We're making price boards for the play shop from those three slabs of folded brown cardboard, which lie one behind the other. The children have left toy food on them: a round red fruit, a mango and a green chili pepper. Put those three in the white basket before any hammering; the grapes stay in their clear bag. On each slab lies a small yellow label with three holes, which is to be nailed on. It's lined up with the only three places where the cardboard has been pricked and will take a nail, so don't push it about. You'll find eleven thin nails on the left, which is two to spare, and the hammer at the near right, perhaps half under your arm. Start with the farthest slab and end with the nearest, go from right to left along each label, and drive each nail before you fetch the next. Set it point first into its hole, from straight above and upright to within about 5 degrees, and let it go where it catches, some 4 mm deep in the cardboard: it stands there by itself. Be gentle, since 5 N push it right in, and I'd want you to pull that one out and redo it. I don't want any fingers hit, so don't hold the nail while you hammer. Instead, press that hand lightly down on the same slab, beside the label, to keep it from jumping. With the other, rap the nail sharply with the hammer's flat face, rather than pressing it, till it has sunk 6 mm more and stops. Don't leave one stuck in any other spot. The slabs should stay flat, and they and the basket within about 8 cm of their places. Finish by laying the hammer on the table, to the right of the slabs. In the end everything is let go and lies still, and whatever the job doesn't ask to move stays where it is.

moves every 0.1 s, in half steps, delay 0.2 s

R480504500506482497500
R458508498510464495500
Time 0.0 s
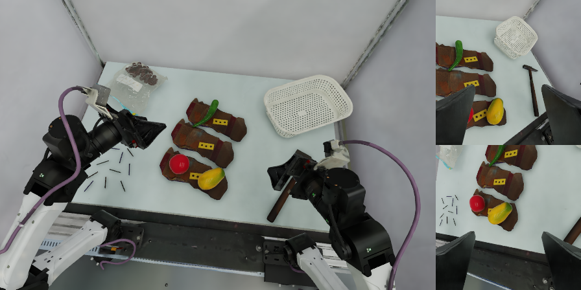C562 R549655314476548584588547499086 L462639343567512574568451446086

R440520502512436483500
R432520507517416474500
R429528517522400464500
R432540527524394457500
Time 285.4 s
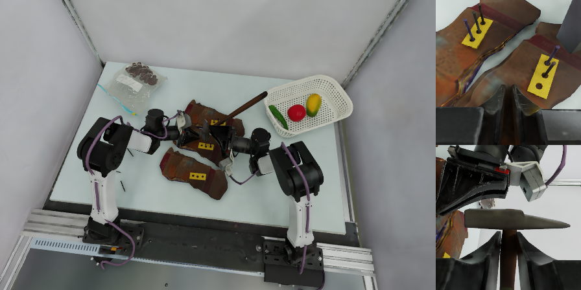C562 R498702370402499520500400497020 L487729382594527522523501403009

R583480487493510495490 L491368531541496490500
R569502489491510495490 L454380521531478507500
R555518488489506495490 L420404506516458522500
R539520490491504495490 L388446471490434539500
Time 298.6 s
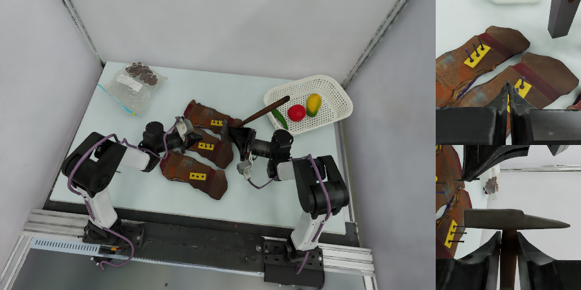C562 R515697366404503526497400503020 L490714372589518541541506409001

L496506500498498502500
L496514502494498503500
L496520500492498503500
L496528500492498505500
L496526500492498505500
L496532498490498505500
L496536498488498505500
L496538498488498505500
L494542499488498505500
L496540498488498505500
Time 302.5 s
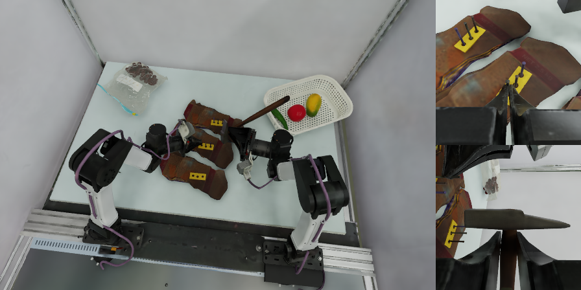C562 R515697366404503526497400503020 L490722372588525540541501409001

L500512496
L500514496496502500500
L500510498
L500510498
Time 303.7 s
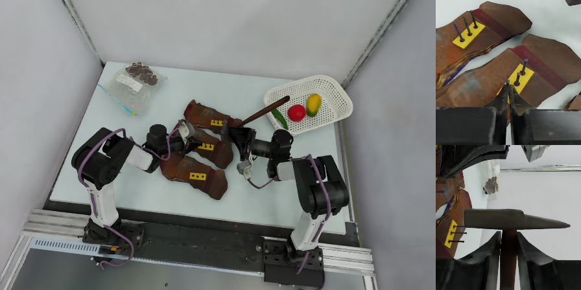C562 R515697366404503526497400503020 L490724372588526540541500409001

hold
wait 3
L500502498498500502530
L500502498498500502530
L498502500500498502525
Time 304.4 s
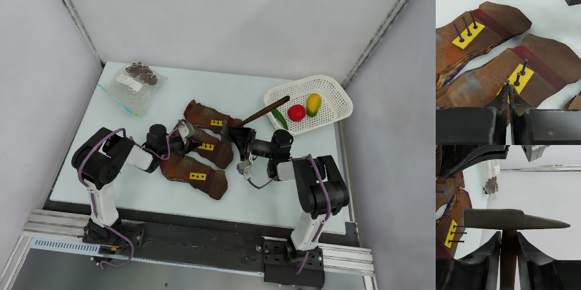C562 R515697366404503526497400503020 L490725372588525539541500409003

L498496502
L498494504
L498494504
L498494504
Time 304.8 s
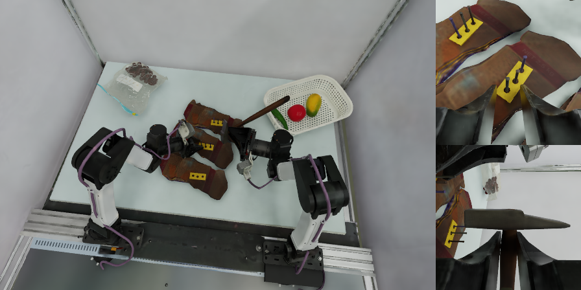C562 R515697366404503526497400503020 L489726371588527539540499409030

L494486503
L490480503506498497500
L486466499510500497500
L481452496514500495500
L479434494517500492500
L479424494521502492500
L487430493519504492500
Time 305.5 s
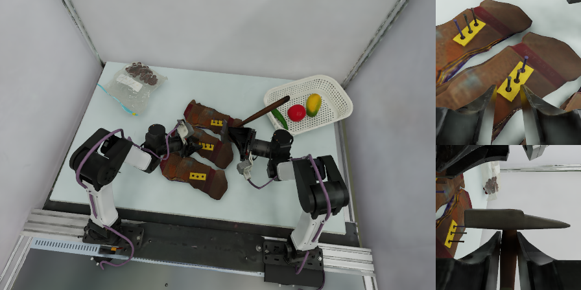C562 R515697366404503526497400503020 L488722372588525541542500409030

L495442492517506494500
R481500506500498500490 L496462504514512497500
R461498512500496502490 L494476517512518501500
R444498518 L489496531506524503500
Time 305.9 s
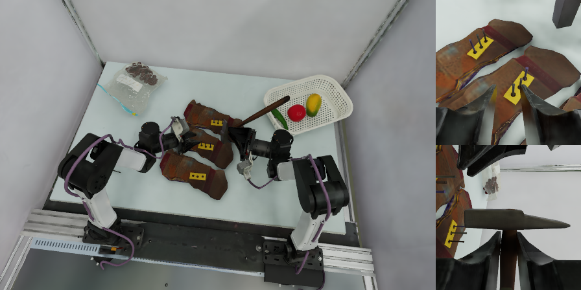C562 R515697366404503526497400503020 L486715372589520542542505409030

R432502519500494502490 L490514543503528508500
R431502517500494502490 L494546537495532511493
R436500521500494502490 L493568527487534513493
R442500522 L494570517485534514487
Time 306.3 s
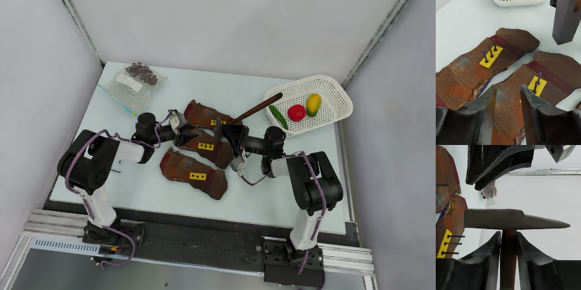C562 R506697369403503523498400502020 L484713381592519535534510406029

R444502520500496502490 L493564511485530512492
R449508517 L494558501487526509488
R453514515 L495558492487520507493
R467520511 L496554484486516505495
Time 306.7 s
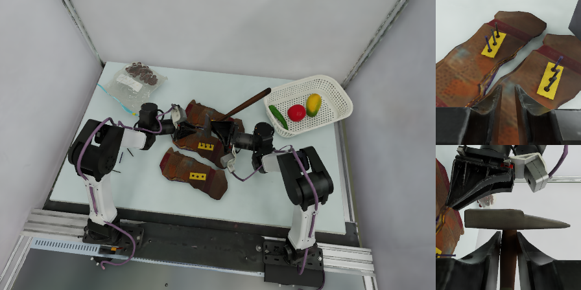C562 R499696372402501521499400500020 L483721386594525524524507403016

R477524508 L498546484488512503500
R488528505 L499534486490508501500
R492530503 L499524492494506501500
R494516501 L499516494496504500500
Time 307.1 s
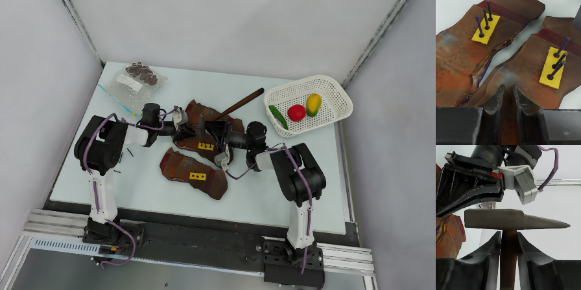C562 R494700373402502520498400502020 L483728385594529518518502402010

R494502499506498501490 L499516494
R494490499506498503490 L499516494
R492488497508498503490 L497516494
R494488499508498503490 L497516494
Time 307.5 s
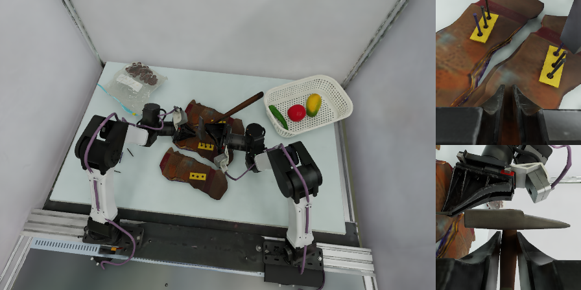C562 R494704374402504521497400505020 L483729385594529517518501402009

R494490499506498501490 L499516494
R494492497 L499516494
R494494497 L498516496
R496496498 L496514496494498503500
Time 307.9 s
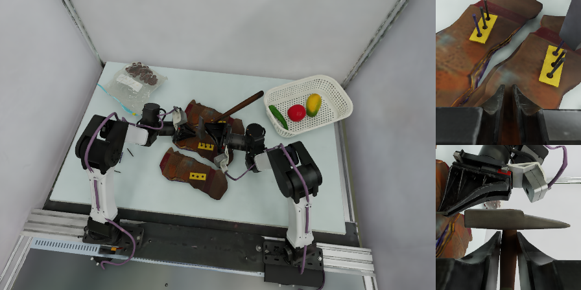C562 R494703374402502521498400503020 L483729385595528516516501401009

R498498498 L496514496494498503500
R500498502 L496514496494498503500
L496514496494498505500
L496514496494498505500
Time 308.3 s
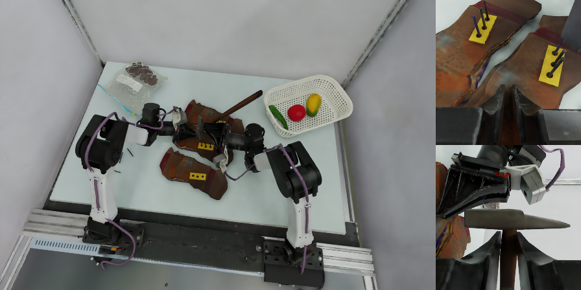C562 R493703373402502520498400502020 L483729385595527515515502401009

L496514496494496505500
L496514496494496503500
L496514496494496503500
R502464496515500507490 L496514496494496503500
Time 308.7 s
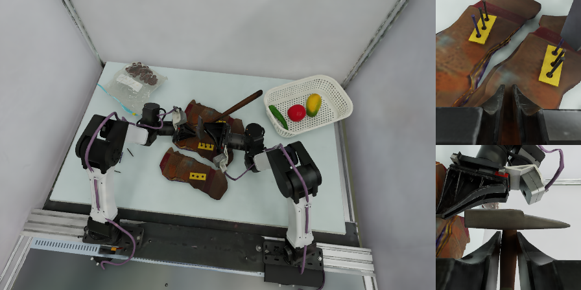C562 R493702374402502520499400501020 L483729385595527515515502401009

R501424492529500511490 L496512496494498503500
R503388488538500514490 L496512496494498503500
R506360481540500516490 L496512496494498503500
R501448490517500506490 L497514494494498503500
R498544498494500499490 L497514494494498503500
R498652498469500487490 L497512494494498503500
